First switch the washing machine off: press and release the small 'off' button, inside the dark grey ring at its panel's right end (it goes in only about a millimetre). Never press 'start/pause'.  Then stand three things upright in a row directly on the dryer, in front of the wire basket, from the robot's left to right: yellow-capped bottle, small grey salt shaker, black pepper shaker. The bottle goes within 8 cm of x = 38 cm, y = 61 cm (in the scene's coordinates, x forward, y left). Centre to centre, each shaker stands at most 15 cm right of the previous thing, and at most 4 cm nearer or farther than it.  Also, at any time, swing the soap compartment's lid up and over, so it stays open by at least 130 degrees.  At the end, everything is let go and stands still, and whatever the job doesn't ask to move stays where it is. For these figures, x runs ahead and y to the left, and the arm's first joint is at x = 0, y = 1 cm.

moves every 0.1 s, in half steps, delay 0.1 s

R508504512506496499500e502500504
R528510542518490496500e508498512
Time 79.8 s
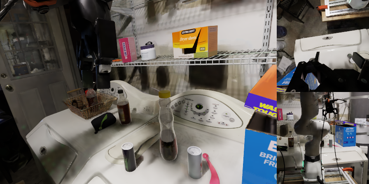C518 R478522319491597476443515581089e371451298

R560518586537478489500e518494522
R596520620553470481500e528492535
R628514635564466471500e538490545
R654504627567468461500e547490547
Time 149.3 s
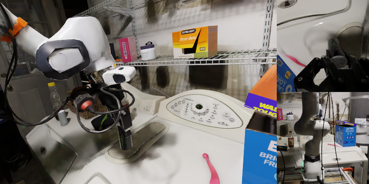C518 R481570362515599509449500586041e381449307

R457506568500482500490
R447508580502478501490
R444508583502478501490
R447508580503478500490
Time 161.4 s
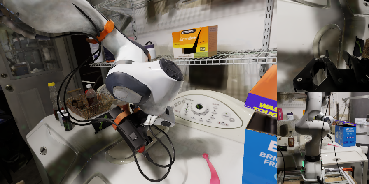C518 R480587377457579544445438556045e421458320

R530514488505496504500
R530514488505496504500
R529514490505496504500
R525514491505496504500
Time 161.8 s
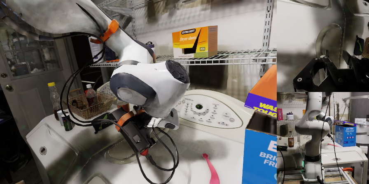C518 R483587375456578545446437556045e423459319

R521514496503496502500
R517514498503494502500
R516512500503494502500
R516512500503494500500
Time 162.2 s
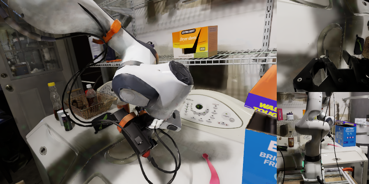C518 R483587374456577546447436556045e424460319

R516512500503494500500
R514512498
R510510500
R506506499
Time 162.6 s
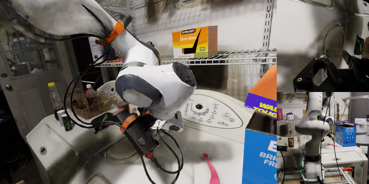C518 R485588374455577545446436555045e425461319

hold
hold
R499496502
R497496500
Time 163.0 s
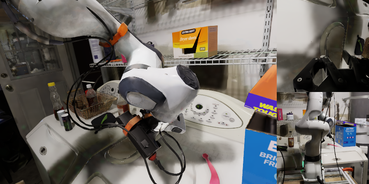C518 R486589374454576546446435554045e427462320

R497496500
R497496500
R497496500
R497498500
R497498500
R497498500
R493512505
R491528508
R488544511
R489558514
R492562517
R494560518
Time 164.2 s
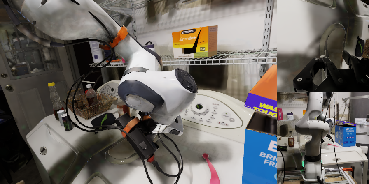C518 R484592375453576545446435554045e428462320

R497548520
R497538520
R497530523502506497500
R497524523502506497500
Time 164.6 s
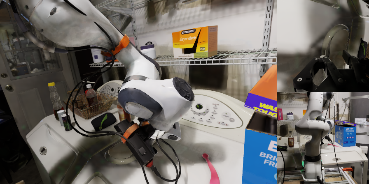C518 R482597376452576544446435554045e430464321

R495522522502506497500
R497520520501506496500
R498518519501506496500
R498514519501506496500
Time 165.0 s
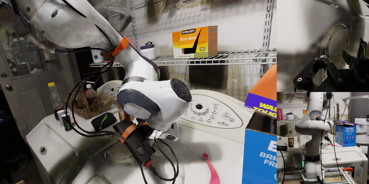C518 R480597378452576544446435553045e430464322

R499506517502506497500
R499500517502506497500
R496490518502506497500
R495482519502506497500
R490470523502506497500
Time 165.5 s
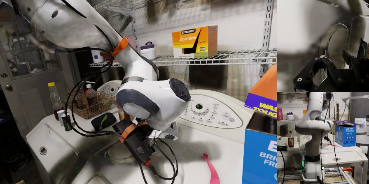C518 R480597378452576544445435553045e430464322

R486460524501508498500
R475456531495508493500
R467454535490508490500
R458450540486508486500
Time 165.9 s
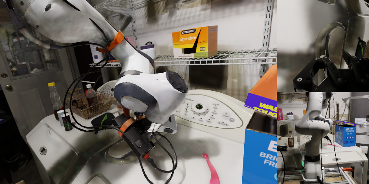C518 R480593381454577543444437553045e426462322

R455450541481508482500
R452454538477508477500
R450456537474506474500
R447462537472506470500
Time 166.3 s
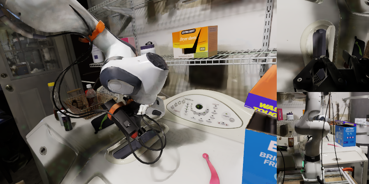C518 R474585388460583537440445558045e416456323

R446468539469508468500
R446478539469508465500
R448488540469508465500
R452500538469508462500
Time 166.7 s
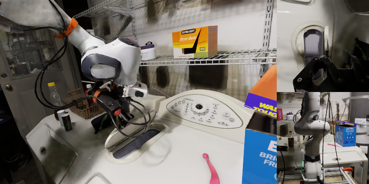C518 R467580395472593524433464564045e404452323

R457512535468508460500
R462524531468506460500
R465532531468506460500
R470540532471506462500
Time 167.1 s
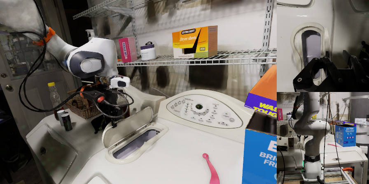C518 R460581400491599505428490569045e398451324

R474546536475506465500
R472552542480506471500
R470558548485506478500
R472560552488506483500
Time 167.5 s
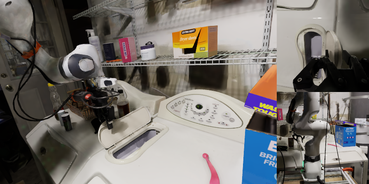C518 R455586402510599488429516568045e398452327

R476558550488506486500
R485546539492506491500
R490544533491506493500
R493540528491506493500
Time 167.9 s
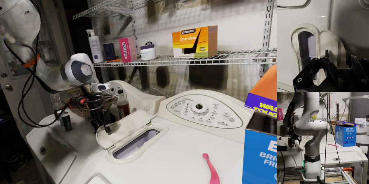C518 R452593407518597483431525567045e403455333

R494536523492504494500
R494534521492504494500
R495532519494504495500
R496530518494504495500
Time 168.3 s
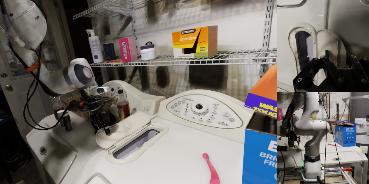C518 R451596408522595479432530567045e405457337

R497524513495504496500
R495520516497504498500
R492514519
R489512520
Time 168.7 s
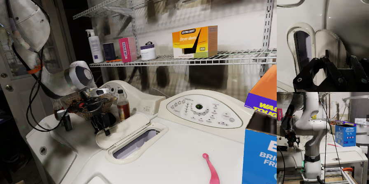C518 R450599409524594477432533566045e407458339

R491510518
R494510513
R497512510
R498512509
